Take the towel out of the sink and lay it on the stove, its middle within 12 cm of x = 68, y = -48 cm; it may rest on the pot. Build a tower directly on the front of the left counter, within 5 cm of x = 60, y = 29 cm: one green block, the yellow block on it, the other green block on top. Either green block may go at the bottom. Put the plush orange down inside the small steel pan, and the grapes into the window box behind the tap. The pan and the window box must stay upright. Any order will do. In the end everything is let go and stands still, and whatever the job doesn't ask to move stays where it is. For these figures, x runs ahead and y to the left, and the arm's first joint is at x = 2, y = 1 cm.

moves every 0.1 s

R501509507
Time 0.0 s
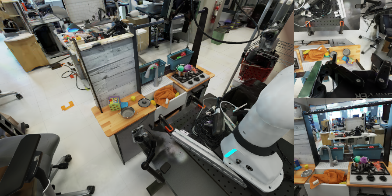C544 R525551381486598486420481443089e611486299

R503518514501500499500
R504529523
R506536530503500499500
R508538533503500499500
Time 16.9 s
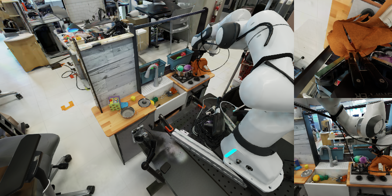C544 R612660532502593535446531422014e600558399

R498501499
R498501499
R498500499
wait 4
R499500499499500500537
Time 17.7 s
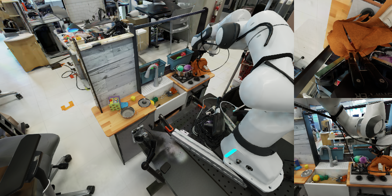C544 R611660532502593535446531422014e600558399

R499500499499500500537
R500500499500500500535
R500500500500500500526
R500500500500500499516
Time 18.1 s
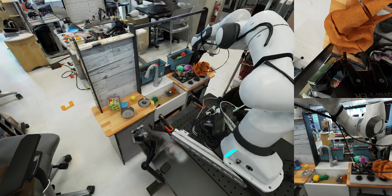C544 R611660532502594535446530421047e600558399

R500500500500500499506
hold
hold
hold
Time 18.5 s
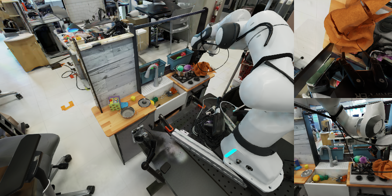C544 R611660532502594535446530421051e600558399

hold
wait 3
R501489495
R500478491
R496462483500501501500
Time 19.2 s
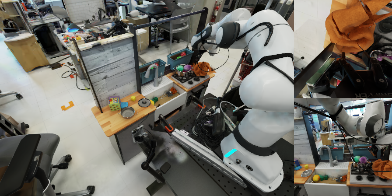C544 R611658532503594535446531422051e600555399

R492450474499502502500
R481455465497505505500
R471464458496507507500
R464476454495508508500
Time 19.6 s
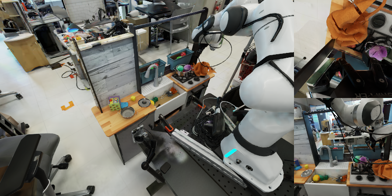C544 R608647528502594534443529424051e599543397

R458487453494509510500
R456493454494510511500
R456496456495510511500
R466496465496508509500
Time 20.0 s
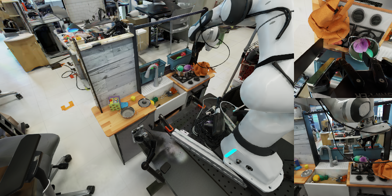C544 R596645517497596528433519429051e594532393

R466495466496508509505
R464495466496509510505
R459495463496510511505
R466494469497508509500
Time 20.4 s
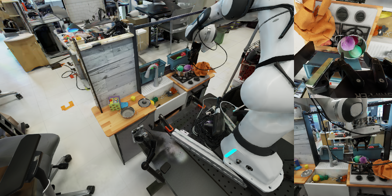C544 R586645510492597523425510434056e592527391

R464493468496508508500
R463493467496509509500
R458493464495510510500
R466493470496508508500
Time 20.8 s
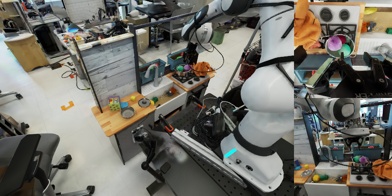C544 R578645504488597520420503440056e589523389

R466493469495508508500
R464493467495509509500
R459494463494510510500
R467494468495508508500
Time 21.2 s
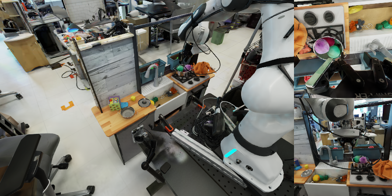C544 R567645496483597516414494449056e587520386

R465493467494508508505
R463492466494509508505
R459492463493510509500
R467492468494508507500
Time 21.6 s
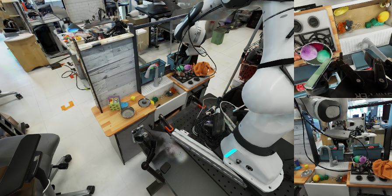C544 R557645489479597513411486458061e585517384

R466492467493508507500
R465493466492509508500
R460493463492510509500
R468493469494507507500
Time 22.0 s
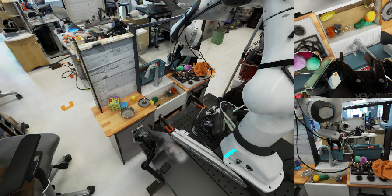C544 R547645482474596508408478467061e582515382

R467492467493508507500
R465492466492509507500
R461492463491510508500
R468492469493507506500
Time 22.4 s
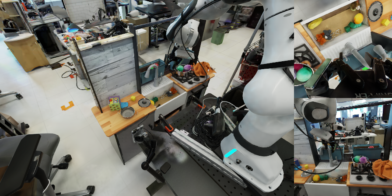C544 R538645475470595504407471477061e580514381

R467492468493507506505
R465492466492509507505
R461492463491510508505
R470492469493508506500
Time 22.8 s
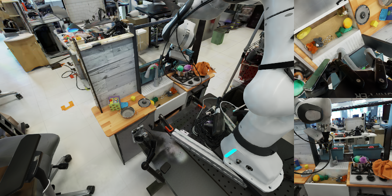C544 R529645469466594500407466487066e578513380

R469497469492508506500
R468502468491508506500
R464506465490509507500
R471505472493507505500
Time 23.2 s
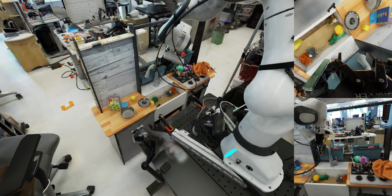C544 R519647460461592495408461498067e576513379

R475515476493507505500
R477526480494507505500
R477536481494507505500
R482530487496506504500
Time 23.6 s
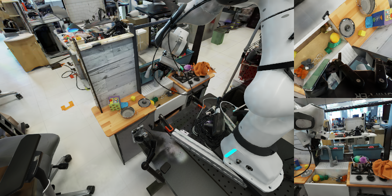C544 R513654454458590491409458506067e574515380

R485534492497505503500
R486536498498505503500
R485541500498505504500
R486534501499504504500
